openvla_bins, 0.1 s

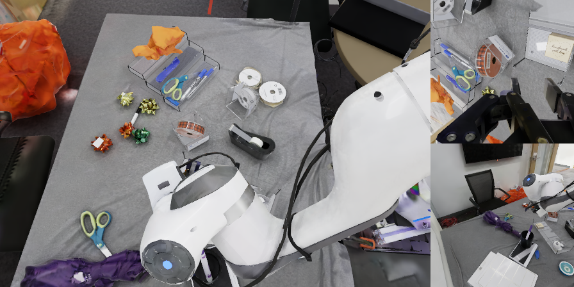R -66 83 683, -1 -20 98, -32 93 18, 35. Camera 852, 0 -45 -89

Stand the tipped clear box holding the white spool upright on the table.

128 115 139 126 137 116 101
